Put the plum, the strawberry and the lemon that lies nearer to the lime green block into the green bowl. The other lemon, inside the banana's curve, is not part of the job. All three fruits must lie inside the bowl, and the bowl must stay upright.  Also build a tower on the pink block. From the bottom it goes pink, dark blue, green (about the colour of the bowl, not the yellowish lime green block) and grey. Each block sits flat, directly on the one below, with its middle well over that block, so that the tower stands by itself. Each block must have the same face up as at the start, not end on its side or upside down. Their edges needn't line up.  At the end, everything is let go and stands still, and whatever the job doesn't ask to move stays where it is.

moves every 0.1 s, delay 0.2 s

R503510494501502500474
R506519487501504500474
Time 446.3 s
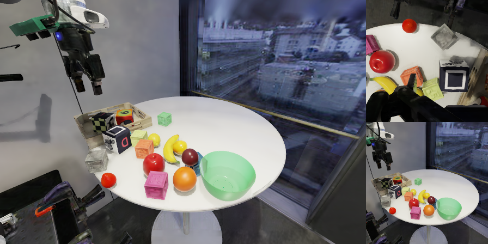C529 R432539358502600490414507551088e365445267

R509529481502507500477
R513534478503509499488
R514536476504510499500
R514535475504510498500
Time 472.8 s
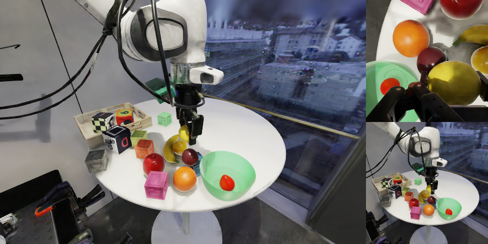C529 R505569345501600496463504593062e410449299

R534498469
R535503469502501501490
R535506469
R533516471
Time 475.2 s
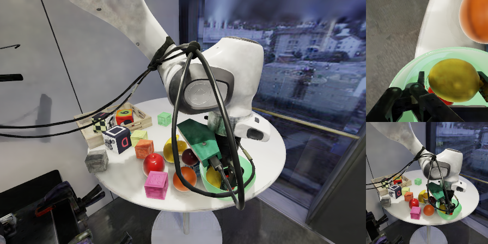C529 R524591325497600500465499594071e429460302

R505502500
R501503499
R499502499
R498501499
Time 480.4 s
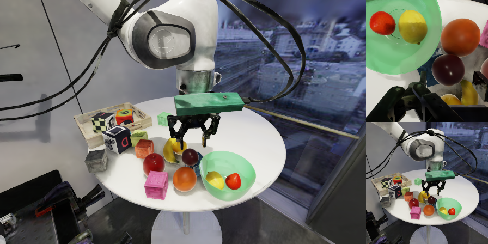C529 R507572339500600499402500483063e412449297

R495498504501483500500
R498498503501488500500
R500498501501492500500
R501499500502495500500
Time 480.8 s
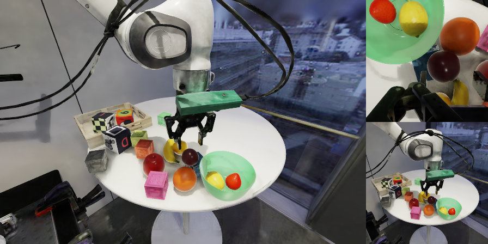C529 R505572341500600498405499470063e411449297

R502499500502496500500
R502499500502497500500
R502498501502497500500
R501498501
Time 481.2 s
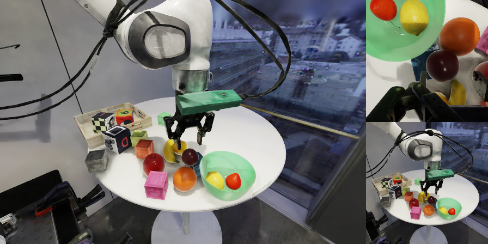C529 R505572341500600498406499466063e411449297

R501499502
R500499502
R499500503
R499500503
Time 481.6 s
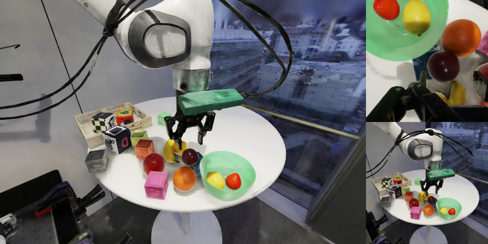C529 R506572340500600499407500464063e411449296

R499501502
hold
hold
hold
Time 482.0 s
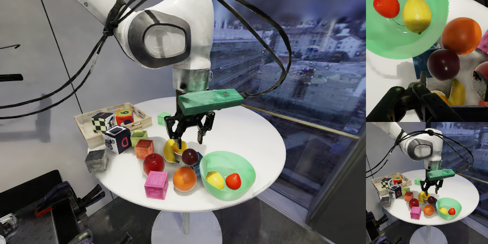C529 R506572341500600500407500464063e411449296

hold
R502512501500498500514
R504524502500495500514
R504533502500495500511
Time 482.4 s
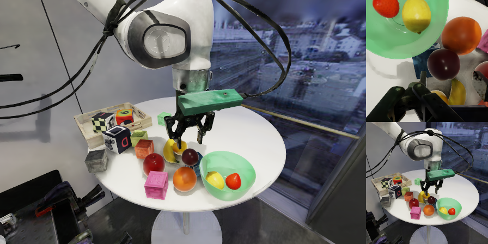C529 R505572341500600500407500464066e412449296

R505539503499496500500
R503537502
R502533502
R502522501499499501460
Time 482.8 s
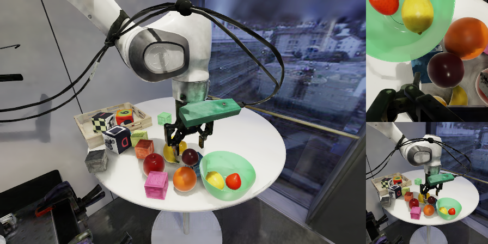C529 R505580341500600500408500460077e414450298

R503512501499499501460
R504506502500499500460
R504503502500500500460
R504503502500500500460
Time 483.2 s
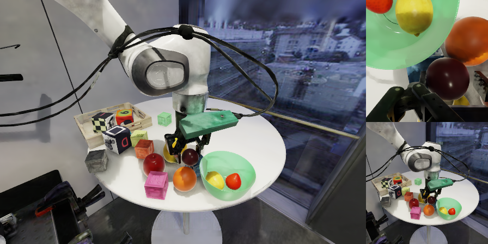C529 R505585341500600500409500459059e417452299

R503503502500500500460
R503503502500500500460
R503503502
R503503501
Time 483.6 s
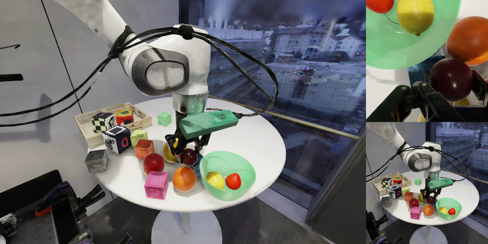C529 R505585341500600500409500459053e417452299

R503502501
R503502501
R503492501
R502482501
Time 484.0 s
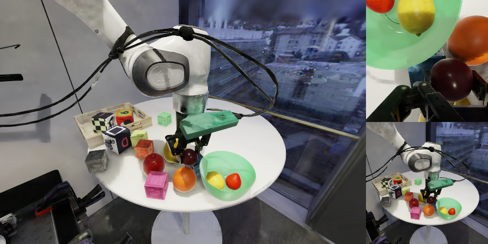C529 R505585341500600500409500459053e417452299

R500470500
R497460499
R493465497
R491472496
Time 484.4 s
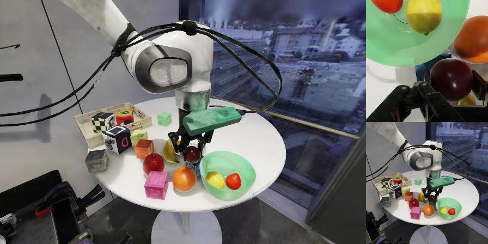C529 R508582342501600501409501459053e417452299

R489482495
R489489494
R489492494
R490492494
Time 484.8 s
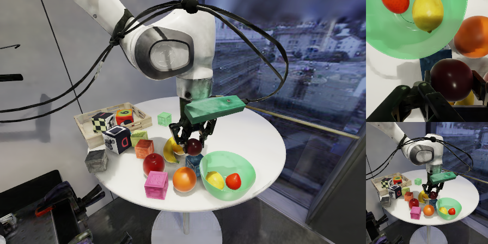C529 R509577343502600501409502459053e415450298

R491492495
R493493496
R495496497
R496499498
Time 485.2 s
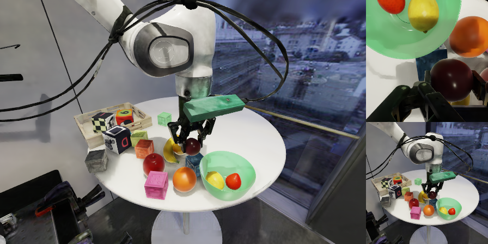C529 R507575342500600500409500459053e414450297

R498501499
hold
hold
R502501500
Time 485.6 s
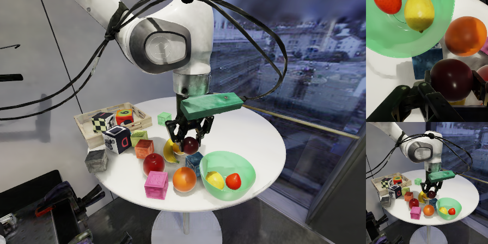C529 R505574341499600500409500459053e412449297

R502501501
R502501501
R502501501
R502501501
R502501501
R502501501
R508491496
R514482492
R525484484499498500490
R532490476499496501490
R537500470499496501490
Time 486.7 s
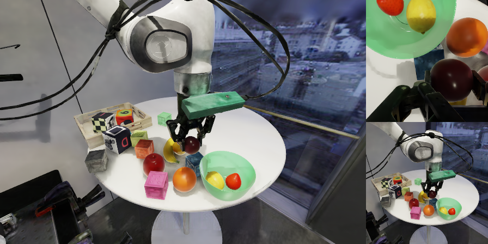C529 R508572340501600501409501459053e413449296

R540511469499496502490
R541518471499496502490
R542522474499496502490
R542523477499495502490
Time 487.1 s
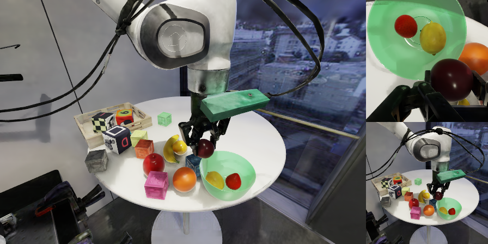C529 R518572331502600500410502457053e417451295

R540523480500495502490
R533518486500496502490
R526520491500497502490
R519521496
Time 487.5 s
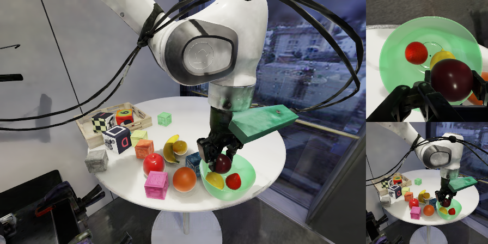C529 R527577323501600499412500453053e425455296

R515521498
R514520498
R513515499
R512513500
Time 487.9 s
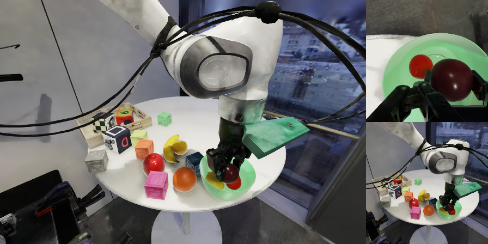C529 R530582321499600499412499452053e429458296

R510512501
R509512502
R508513502
R508514502
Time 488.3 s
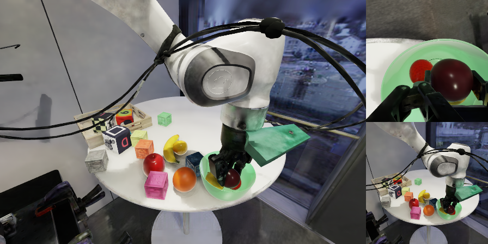C529 R531585321499600498412498452053e431460297

R508513502
R508510502502500499514
R508507502502500499511
R507505502502500499511
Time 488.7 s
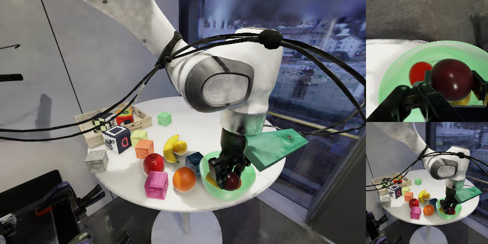C529 R531588321499600498412498452053e433461297

R506504502502500500505
R506504502
R506503501
R505503501
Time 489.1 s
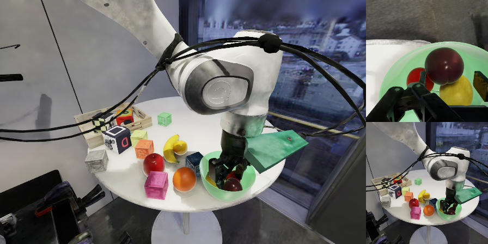C529 R532588321499600499412499452064e433461297

R503502500
hold
hold
hold
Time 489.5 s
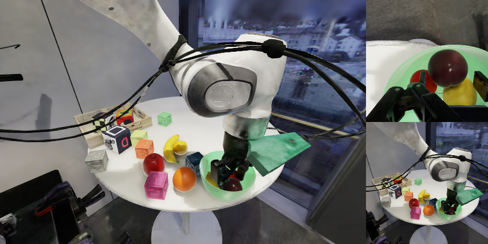C529 R533589321499600500412499452064e434462297

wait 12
R498485502
R496470503
R489460511500500500505
R481455517499500501505
R472464524499500501505
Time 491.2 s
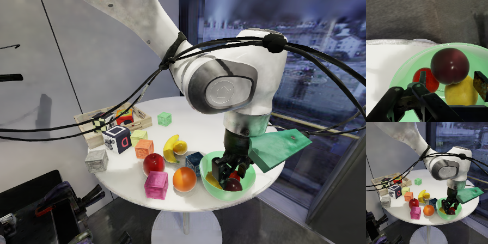C529 R534585322501600500413501451065e432461297

R465474527
R460486529499500501500
R458493528
R459497528498500501500
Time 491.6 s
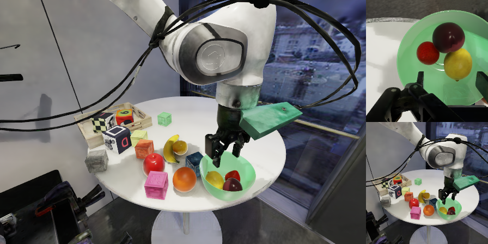C529 R529576330501600501414502449070e426457298

R461498527
R472498517
R477504514
R481508510498501499500
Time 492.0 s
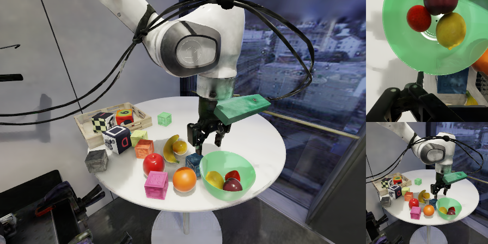C529 R517575342498600502415500448070e421454299

R483512509
R487510506
R492511503498501498500
R496511501498501498500
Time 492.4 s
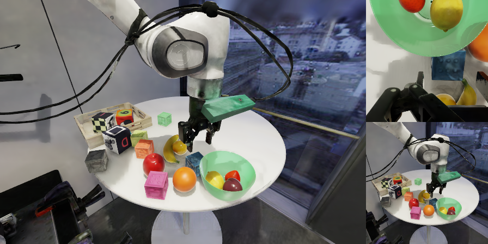C529 R513578346498600502415499447070e420453300

R497513500498501498500
R498513500498501498500
R499514501498501498500
R500514501498501498500
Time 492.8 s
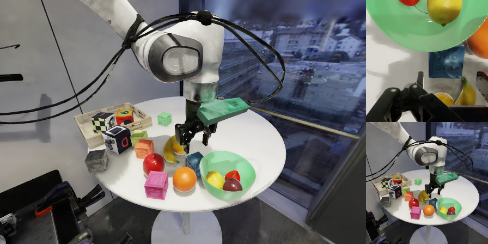C529 R511580346498600502415499447070e420454301

R500515501498501498500
R500513501498501498500
R501510501498502498500
R501507500498502498500
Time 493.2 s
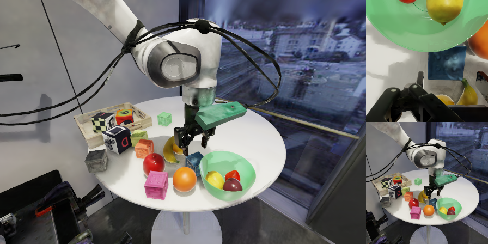C529 R510583347498600502415499447070e421454301

R502505500498501498500
R502505500498501498500
R501505500498501498500
R501504500
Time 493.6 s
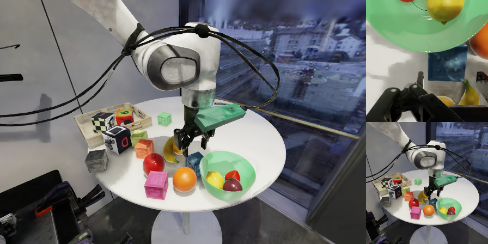C529 R510584347499600501415500447070e421454302

R501503499
R501501499
R501500498
R501500498
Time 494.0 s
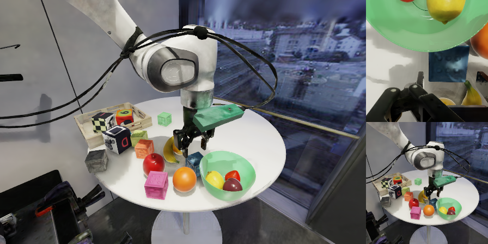C529 R510585347500600500415500448070e421455302

hold
hold
hold
hold
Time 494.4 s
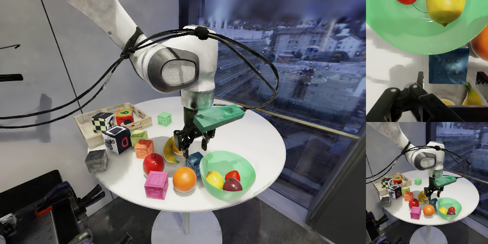C529 R510585347500600500414500448070e422455302

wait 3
R501509501
R503519502
R503526502
R503530502
R501527501
R500522500
